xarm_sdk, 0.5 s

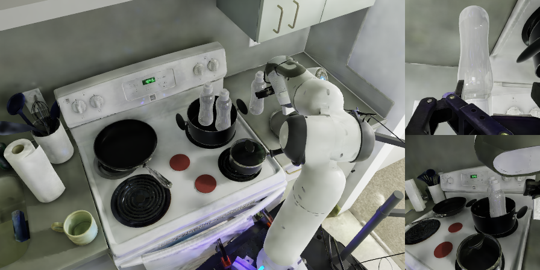R 507 -385 185, 71 -5 -70, 8 100 1, 88. Camera -173 477 1147, 51 -39 -76, -61 -79 0
arm.set_servo_cartesian([506.7, -384.7, 184.9, 179.2, 45.2, 175.1])
arm.set_gripper_position(845)

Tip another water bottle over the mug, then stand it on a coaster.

arm.set_servo_cartesian([488.4, -292.0, 216.8, 177.4, 46.8, 180.1])
arm.set_gripper_position(850)
